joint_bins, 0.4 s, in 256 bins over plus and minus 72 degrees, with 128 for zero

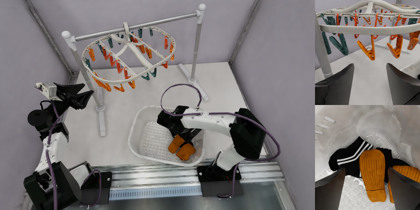R joints 54 87 56 -65 38 112, 203 -161 86, 43 -42 -80, -80 -59 -12, 70. L joints 26 58 31 61 64 -33, 297 269 343, 72 -65 25, -67 -74 2, 56. Camera -174 -26 881, 56 -1 -83, -5 -100 -3

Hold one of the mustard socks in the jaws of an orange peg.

124 131 128 129 124 128 202 128 128 128 128 128 128 160
